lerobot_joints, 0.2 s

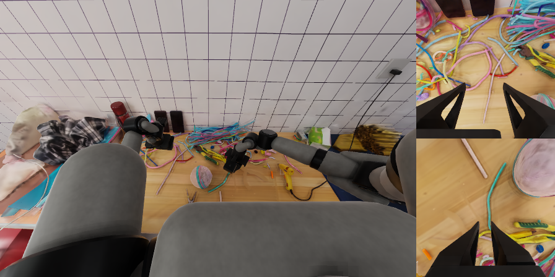R joints -27 40 -49 -104 -36 -15 -81, 408 -54 62, -21 17 -96, 54 84 4, 23. L joints 0 30 10 -122 51 89 20, 501 281 133, 41 -3 -91, -9 -100 -1, 74. Torso joints 665. Base. Camera 63 60 631, 70 0 -71, 0 -100 -1
{"right_j1.pos": -26.7, "right_j2.pos": 40.1, "right_j3.pos": -49.2, "right_j4.pos": -104.0, "right_j5.pos": -35.7, "right_j6.pos": -15.4, "right_j7.pos": -80.9, "right_grip.pos": 25, "left_j1.pos": 0.3, "left_j2.pos": 29.5, "left_j3.pos": 9.6, "left_j4.pos": -122.0, "left_j5.pos": 51.0, "left_j6.pos": 89.4, "left_j7.pos": 19.5, "left_grip.pos": 82, "t1.pos": 664.9, "forward.pos": 0.0, "left.pos": 0.0, "turn_left.pos": 0.0}

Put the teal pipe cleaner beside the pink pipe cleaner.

{"right_j1.pos": -28.2, "right_j2.pos": 39.0, "right_j3.pos": -51.1, "right_j4.pos": -102.6, "right_j5.pos": -36.2, "right_j6.pos": -16.8, "right_j7.pos": -81.1, "right_grip.pos": 26, "left_j1.pos": 0.3, "left_j2.pos": 29.5, "left_j3.pos": 9.6, "left_j4.pos": -122.0, "left_j5.pos": 51.0, "left_j6.pos": 89.4, "left_j7.pos": 19.5, "left_grip.pos": 83, "t1.pos": 664.9, "forward.pos": 0.0, "left.pos": 0.0, "turn_left.pos": 0.0}
